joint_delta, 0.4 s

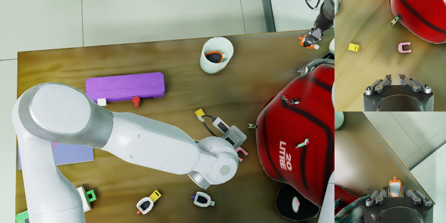R joints -147 -67 47 27 82 -21 -69, 647 -419 49, 3 4 -100, 79 -62 -1, 33. L joints -41 -85 91 -111 -151 24 -52, 311 -100 49, 13 -12 -98, -76 -65 -2, 18. Camera 121 43 1229, 28 -2 -96, -9 -100 0

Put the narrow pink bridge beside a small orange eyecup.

R500500500500500500500467 L575489447542553484459499
